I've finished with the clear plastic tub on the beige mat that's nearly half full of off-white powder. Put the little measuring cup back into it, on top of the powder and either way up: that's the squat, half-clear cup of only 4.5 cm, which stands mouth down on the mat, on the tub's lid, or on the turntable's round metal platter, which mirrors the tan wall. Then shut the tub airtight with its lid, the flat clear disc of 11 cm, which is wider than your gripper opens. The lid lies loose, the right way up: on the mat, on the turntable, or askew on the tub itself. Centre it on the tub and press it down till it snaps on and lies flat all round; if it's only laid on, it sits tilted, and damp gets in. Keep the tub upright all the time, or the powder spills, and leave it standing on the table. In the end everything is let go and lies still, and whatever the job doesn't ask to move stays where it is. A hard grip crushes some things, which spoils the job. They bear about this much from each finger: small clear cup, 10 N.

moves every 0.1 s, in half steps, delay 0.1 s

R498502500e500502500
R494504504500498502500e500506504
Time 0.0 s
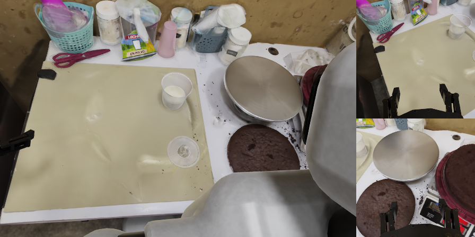C557 R649612330461557572588501547073e648605214 L436615310526558577595499469072e457606196

R486510509500498506500e498512508
R479514515500496508500e499516514
R471518520503494510500e497522518
R463520524503492514500e495526522
R456524529501490516500e496530528
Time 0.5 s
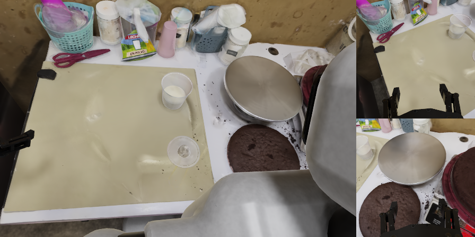C557 R644615333455554571586506550073e648609217 L436615310526558577595499469072e457606196

R446526531501488516500e494534534
R432524536503486516500e494536538
R422522539503482518500e493538545
R412522539503480518500e491540551
R400518540503478518500e489538555
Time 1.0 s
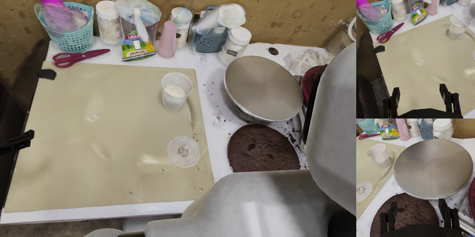C557 R628622342439545565578518561073e646617227 L436615310526558577595499469072e457606196

R390514540503476518500e489538559
R382510539505472516500e488536565
R372506533505470514500e488534571
R363502526505468514500e486530573
R359498520505466510500e486526577
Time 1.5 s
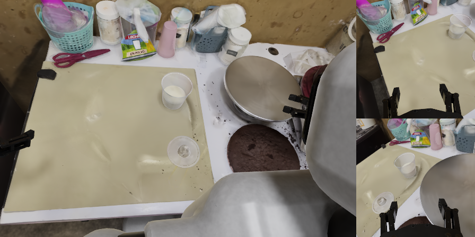C557 R602625350422535551561525576073e644625240 L436615310526558577595499469072e457606196

R354496512506464506500e485520583
R352492503506462504500e485514585
R353494490508460500500e485510587
R357496480510460495500e483502589
R362498470510458493500e483496589
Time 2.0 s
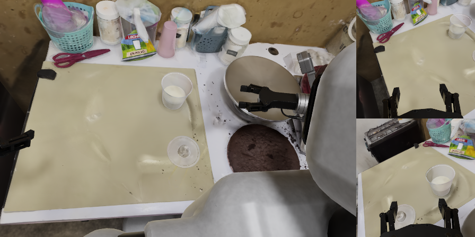C557 R561625351407531521529522593073e640630263 L436615310526558577595499469072e457606196

R372504463509460489500e483490589
R381512455511460485500e483484587
R393520450513460483500e483478585
R409528449515462479500e485474583
R425538448515464477500e485468579
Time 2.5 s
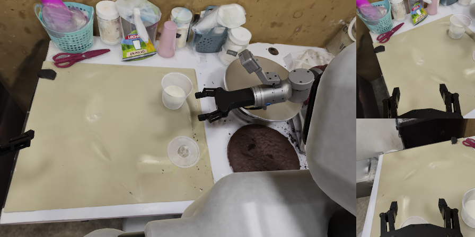C557 R531629339409542491496512599073e636626284 L436615310526558577595499469072e457606196

R439544449515466475500e486464575
R455552455516468473500e486460571
R470558462518470471500e486458565
R486562469518472471500e487456561
R499564476518474471500e489454555
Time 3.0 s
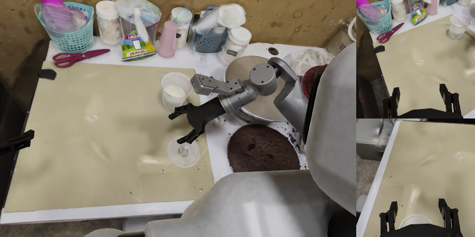C557 R520643327427564475470503595073e633617301 L436615310526558577595499469072e457606196

R511564485518478471500e489454549
R520562493516480471500e491454545
R528558502516482471500e490454541
R535554508516484473500e492458535
R537548510515486477500e494460528
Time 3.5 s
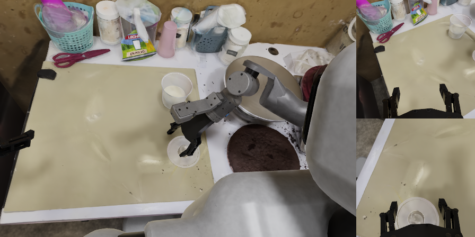C557 R524659325451583474453500588073e631606313 L436615310526558577595499469072e457606196

R537542514513488479500e495464524
R537536518511492479500e495468520
R533528516509494483500e495472516
R527520512507494488500e497478512
R521514513507496490500e499484510
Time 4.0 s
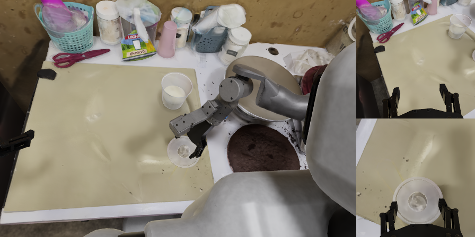C557 R533668328468592479446500584073e630598318 L436615310526558577595499469072e457606196

R513510509504498494500e498490506
R504504502e498496502
hold
hold
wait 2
R500506500500500500484 L500500500500500500460
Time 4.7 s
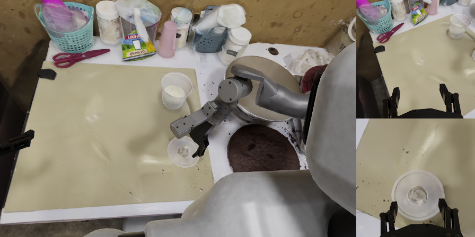C557 R535670329472594481445500583073e629596319 L436615310526558577595499469072e457605196

R498512500500500500484 L500500500500500500460
R498518500500500500490 L500500500500500500460e497474486
R500516498e498486508 L500500500500500500460e495468482
R500514498e498482508 L498506496498500500472
R504512504 L500500500500500500489
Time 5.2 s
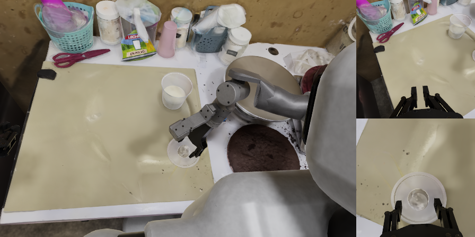C557 R535673329471594480445501583057e629596319 L436615310526558577595499469006e456602194

R500510500
R500510500 Le495470486
R500510500 Le495466484
R500510500e496490506 L498504498
R498508498e496488506
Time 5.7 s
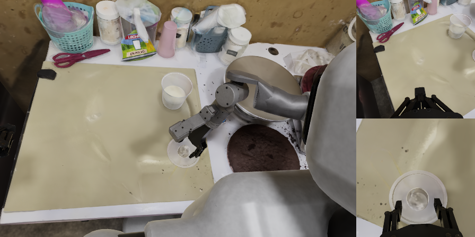C557 R535675329471594480445501583057e629595320 L436615310526558577595499469000e456599193

R500506502
R500506500
R500506500 Le497476490
R500508500 Le497476490
R500508500
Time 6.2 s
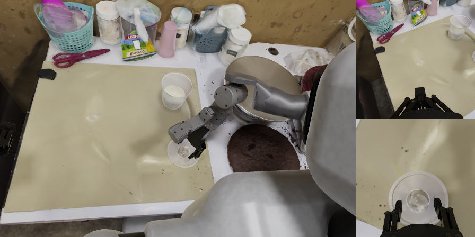C557 R535677329472594481445500583057e628594320 L436615311526558577595499469000e455597192

R500508500
R500508498
R498508498
R498508498e496492504
R500506500e498492504 Le500484494
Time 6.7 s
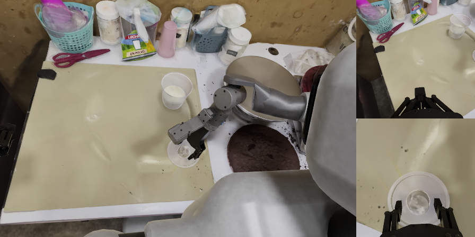C557 R535678329471594480445501583057e628595320 L436615310526558577595499469000e455596192

R502502504 Le500484494
hold
hold
hold
R500500500502500500495
R500500500502500500495
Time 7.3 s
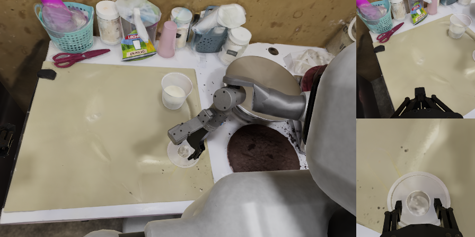C557 R535679329472594481445500583057e627594321 L436615310526558577595499469000e455594191

R500500500500500500495
R500500500500500500495
R500500500500500500495
R500500500500500500495
R500500500500500500495
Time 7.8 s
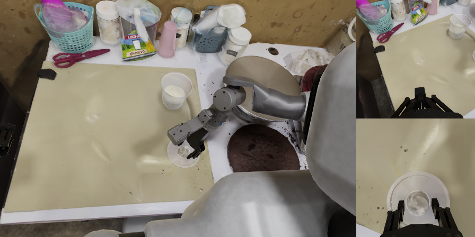C557 R535679329472594481444500583048e627594321 L436615310526558577595499469000e455594191

R500500500500500500495
R500500500500500500495
R500500500500500500495
hold
hold
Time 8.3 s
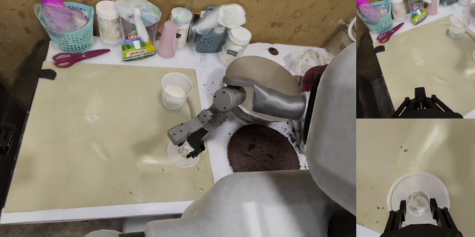C557 R535679329472594481444500583042e627594321 L436615310526558577595499469000e455594191

hold
R500488500500500500508
R500476500
R500468502
R500468504
R500468502
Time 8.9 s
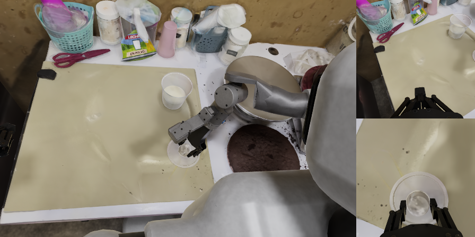C557 R535675329472594481444500583042e628592321 L436615310526558577595499469000e455594191

R500480502
R500492504
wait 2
R498498504e500500500
R488494507500504504500e500500500
R475490513500508508500e498500502
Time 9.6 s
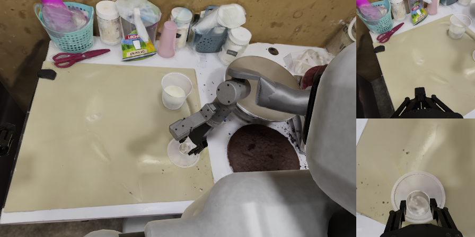C557 R535672329472594481444500583042e629591322 L436615310526558577595499469000e455594191

R463484520501514512500e494500502
R453480527501518516500e492500502
R446476533501520518500e490500505
R442470541501524518500e486500505
R439464550501528520500e486500505
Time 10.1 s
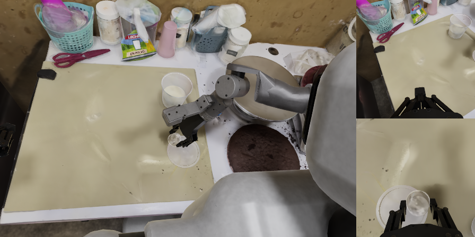C557 R524667335457589486459494591042e627591322 L436615310526558577595499469000e455594191

R437462558501532520500e484500505
R442460565501536520500e482500505
R446456571501538520500e484498505
R454458577499540516500e482498505
R460458578499542514500e480498505
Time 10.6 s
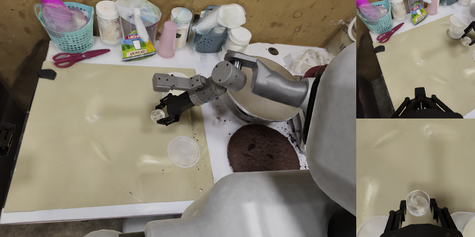C557 R509657351440580503492489599042e624590323 L436615310526558577595499469000e455594191

R471460582499544514500e482498505
R483464581497544512500e482498505
R493470579494544506500e480500505
R500476574494544504500e478500505
R508480566494542502500e480498505
